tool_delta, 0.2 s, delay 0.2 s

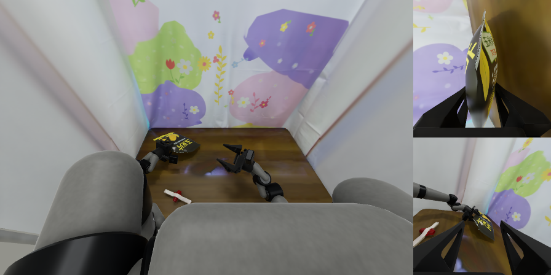R 72 448 337, -90 -22 37, 42 -30 85, 70. L -196 583 490, 46 34 82, -17 94 -30, 45. Base. Camera 638, 1 72 69, 100 -1 0

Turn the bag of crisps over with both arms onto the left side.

R497495499499497504501 L500501501500500500498 B500500500
